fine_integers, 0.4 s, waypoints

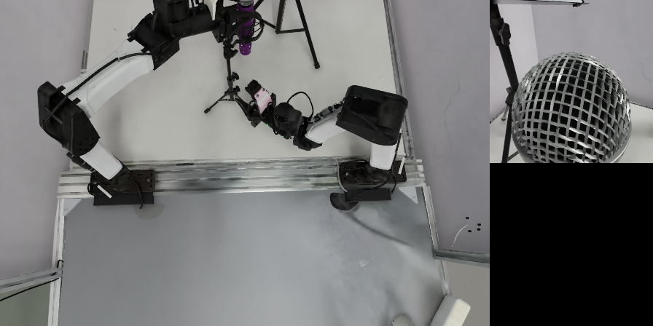R 240 5 122, 69 70 -18, -71 71 2, 42. L 351 -4 361, 36 -91 -19, -92 -38 5, 41. Camera -167 13 990, 22 0 -98, -4 -100 0
24011,548,12227,-6693,16561,5917,4193,35101,-373,36139,16671,-10642,13243,4078

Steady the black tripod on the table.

24662,1009,11678,-6949,16511,5755,4076,35102,-372,36136,16685,-10649,13238,3874
